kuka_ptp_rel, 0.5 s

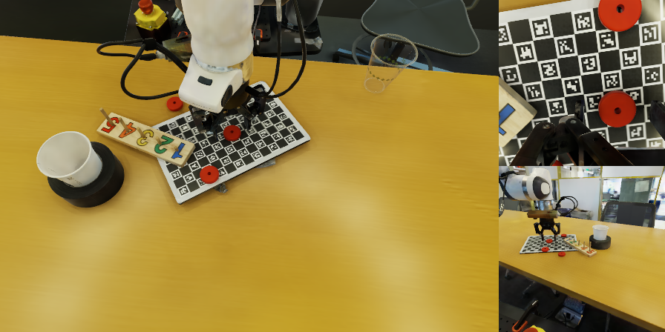R joints 1 17 5 -126 -3 144 -12, 555 66 31, 0 0 -100, -34 94 0, 64. Camera 894 95 543, -44 1 -90, 1 100 1

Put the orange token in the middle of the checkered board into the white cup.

PTP_REL {A1 0.20, A2 0.13, A3 -0.20, A4 0.09, A5 0.02, A6 0.21, A7 0.05}
GRIP(23.7)
